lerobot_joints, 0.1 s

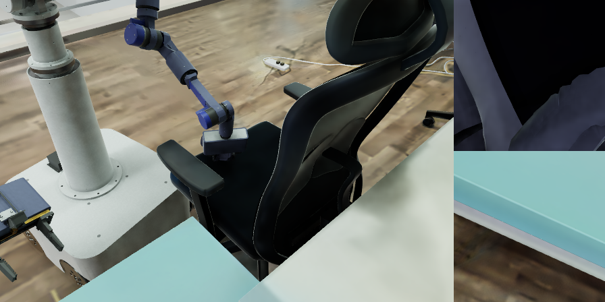R joints -85 69 106 -133 19 28 -10, 428 -425 813, 92 -1 -40, 11 -95 28, 82. L joints 25 118 -93 -49 38 87 -154, 307 276 497, -22 22 -95, 70 71 0, 65. Camera 906 -510 1353, -46 62 -64, 80 60 0
{"right_j1.pos": -84.7, "right_j2.pos": 68.8, "right_j3.pos": 106.4, "right_j4.pos": -132.9, "right_j5.pos": 19.3, "right_j6.pos": 28.3, "right_j7.pos": -9.8, "right_grip.pos": 100, "left_j1.pos": 25.4, "left_j2.pos": 118.1, "left_j3.pos": -92.9, "left_j4.pos": -48.9, "left_j5.pos": 37.5, "left_j6.pos": 87.1, "left_j7.pos": -153.9, "left_grip.pos": 79}

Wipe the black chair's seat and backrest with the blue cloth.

{"right_j1.pos": -84.8, "right_j2.pos": 69.0, "right_j3.pos": 106.2, "right_j4.pos": -132.7, "right_j5.pos": 19.1, "right_j6.pos": 28.1, "right_j7.pos": -9.9, "right_grip.pos": 100, "left_j1.pos": 24.9, "left_j2.pos": 118.1, "left_j3.pos": -92.5, "left_j4.pos": -48.0, "left_j5.pos": 37.6, "left_j6.pos": 86.9, "left_j7.pos": -153.3, "left_grip.pos": 76}
